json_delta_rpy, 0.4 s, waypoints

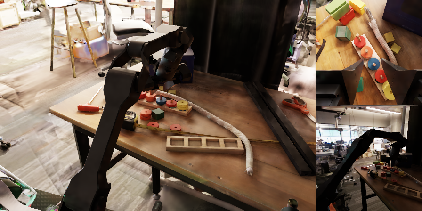R 512 80 60, 26 40 -88, 84 -54 0, 43. Camera -299 -334 519, 77 40 -50, 46 -89 0

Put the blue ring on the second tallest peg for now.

{"arm": {"position": {"x": -0.2, "y": -9.3, "z": 0.8}, "rotation": {"roll": -0.2, "pitch": 0.5, "yaw": -0.5}}}
